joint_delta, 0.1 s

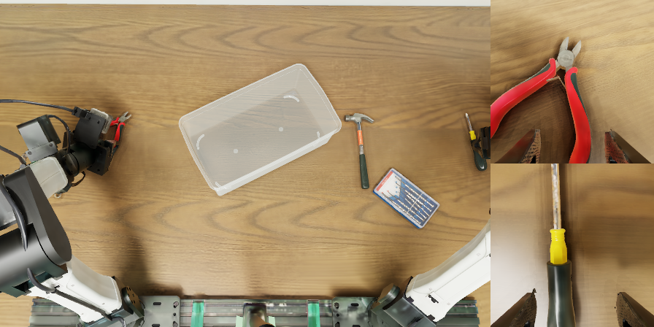R joints -40 125 91 -44 -10 -44, 364 -526 36, 26 1 -97, 7 -100 1, 51. L joints 25 104 44 1 31 41, 369 336 29, 61 -27 -74, -40 -92 1, 43. Camera 30 25 903, 31 0 -95, 1 -100 0

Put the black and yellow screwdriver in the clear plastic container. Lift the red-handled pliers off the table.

R510508477516499515499 L488513495519487488499
